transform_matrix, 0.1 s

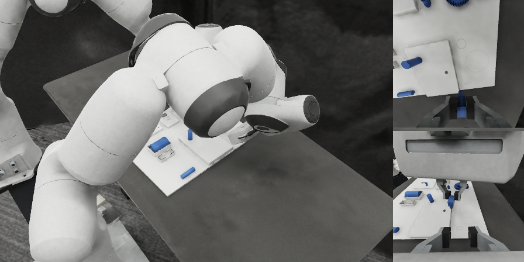R 576 -168 104, -2 71 -71, 100 2 0, 26. L 559 -87 104, -5 -34 -94, 99 -13 -1, 11. Camera -78 -716 922, 45 54 -71, 76 -64 0
right matrix: -0.012 1.000 -0.018 0.576 0.708 0.021 0.706 -0.168 0.706 -0.004 -0.708 0.104; gripper: 0.026
left matrix: 0.124 0.991 -0.054 0.559 0.931 -0.135 -0.339 -0.087 -0.343 -0.008 -0.939 0.104; gripper: 0.011

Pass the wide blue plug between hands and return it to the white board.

right matrix: -0.011 1.000 -0.015 0.577 0.705 0.019 0.709 -0.167 0.710 -0.002 -0.705 0.103; gripper: 0.025
left matrix: 0.003 1.000 -0.011 0.573 0.939 -0.007 -0.344 -0.116 -0.344 -0.009 -0.939 0.102; gripper: 0.000
